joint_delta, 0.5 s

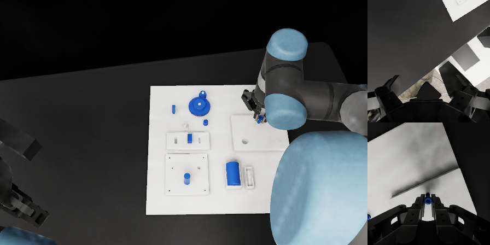R joints -198 -70 114 -134 -90 18, 544 -282 57, 0 0 -100, -58 -82 0, 11. L joints -204 -117 116 -90 -91 18, 330 249 317, 0 -2 -100, -66 -75 1, 85. Camera 116 16 900, 47 -9 -88, -20 -98 0

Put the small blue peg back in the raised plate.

R500504501495500500489
